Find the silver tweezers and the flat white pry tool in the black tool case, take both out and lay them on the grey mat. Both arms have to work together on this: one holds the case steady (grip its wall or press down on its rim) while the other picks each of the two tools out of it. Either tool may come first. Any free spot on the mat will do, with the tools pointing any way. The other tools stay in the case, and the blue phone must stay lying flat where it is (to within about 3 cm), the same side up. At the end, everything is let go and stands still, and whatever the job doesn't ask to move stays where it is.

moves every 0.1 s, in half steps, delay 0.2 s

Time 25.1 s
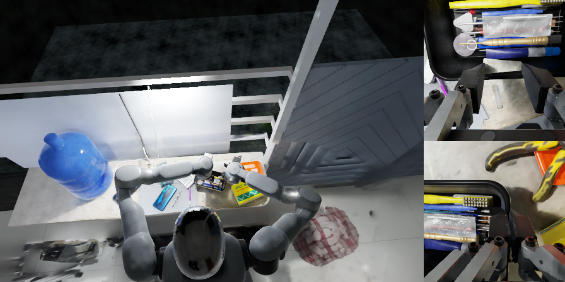C557 R518841401490596527594518472004e602760332 L486831391505599512593500465040e401732354

L451502462500524500500e460444482
L451508462498524500500e478406486
L441512464502528502500
L439516466501524504500
L448522459498524502500e485444481
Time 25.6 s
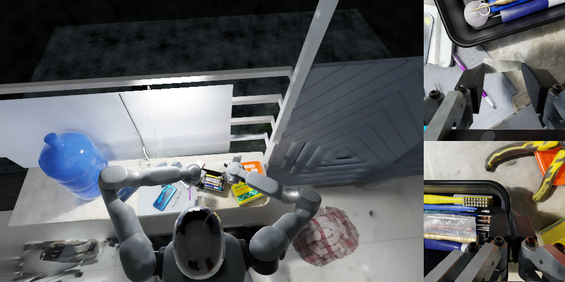C557 R518841401490596527594518472004e602760332 L473832382508599511582500442040e391721349

L445526463500526502500e483454481
L441530466500524502500
L447532463498524500500
L453530464498522500500e482482483
L459526467500518502500e496474489
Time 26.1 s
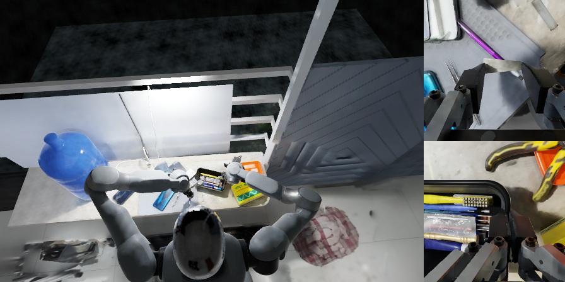C557 R518841401490596527594518472004e602760332 L461838374510599509567500426040e385712344

L471516481502512502500
L482520487500506500500
L485522492500504500500e521478509
L485524490498504500500e532470515
L486516498500506500500
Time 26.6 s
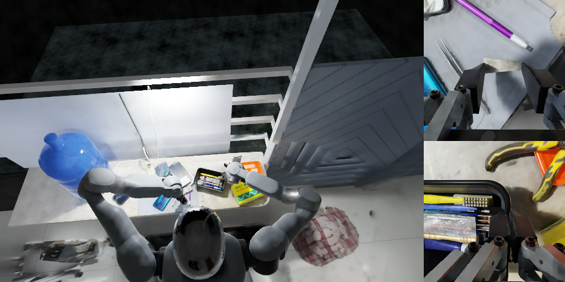C557 R518841401490596527594518472004e602760332 L454845368511599507557500418040e384709342

L488514502
L494514501e532480515
L496516499e544474519
L495512505
L495514503
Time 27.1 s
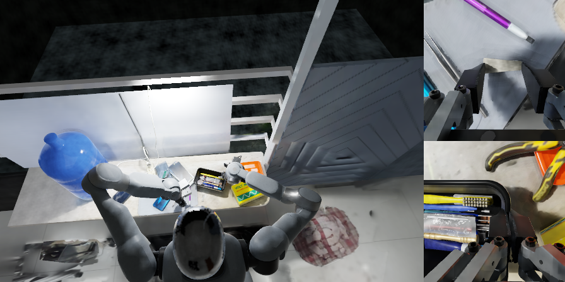C557 R518841401490596527594518472004e602760332 L452848367511599506555499416040e390704345

L498512502e526490512
L496508499500500502514e527486510
L495500505502500502511
L495500503502498500507
L497500504
